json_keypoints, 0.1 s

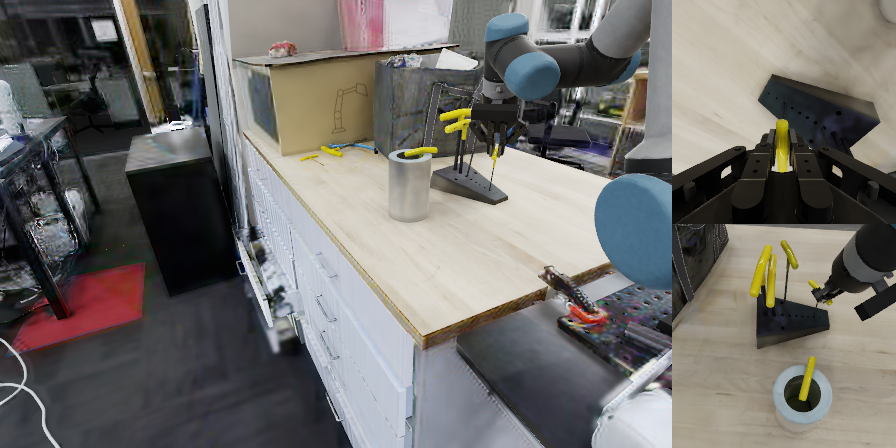R 561 -133 142, 20 -28 -94, 80 60 0, 12. Camera -100 571 440, 82 -33 -48, -40 -91 -7
{"arm": {"points": [536.3, -99.9, 255.2, 548.0, -142.5, 142.5, 573.4, -123.5, 142.4]}}

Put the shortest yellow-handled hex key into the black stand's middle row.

{"arm": {"points": [536.3, -99.9, 252.5, 552.6, -139.1, 139.7, 568.8, -126.9, 139.7]}}
